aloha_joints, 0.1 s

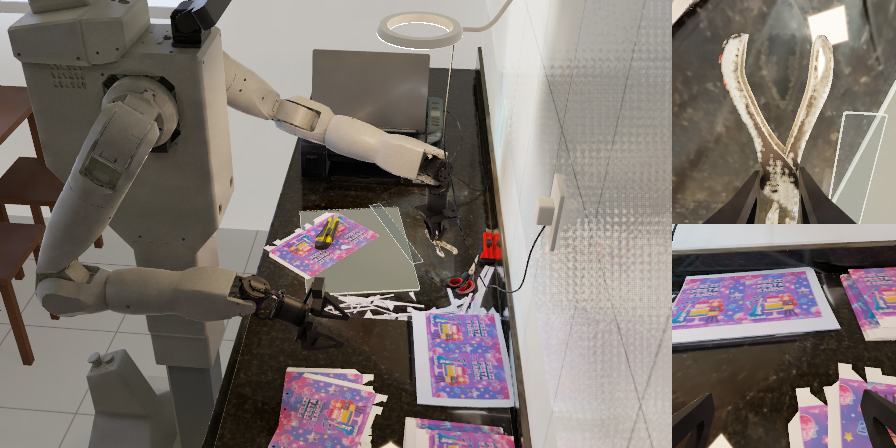R joints 32 -3 -4 126 -5 -25 0, 439 -254 118, 93 -2 -36, -3 -100 -2, 89. L joints 37 36 -44 -71 -24 47 73, 655 271 18, 5 -10 -99, -88 -48 0, 24. Camera 561 -1537 1282, -9 82 -56, 99 10 0
[0.643, 0.627, -0.775, -1.234, -0.424, 0.824, 1.279, 0.27, 0.558, -0.045, -0.064, 2.192, -0.092, -0.441, -0.008, 0.99]

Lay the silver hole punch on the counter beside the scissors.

[0.631, 0.593, -0.773, -1.184, -0.424, 0.797, 1.228, 0.00, 0.561, -0.046, -0.068, 2.191, -0.094, -0.437, -0.005, 0.99]
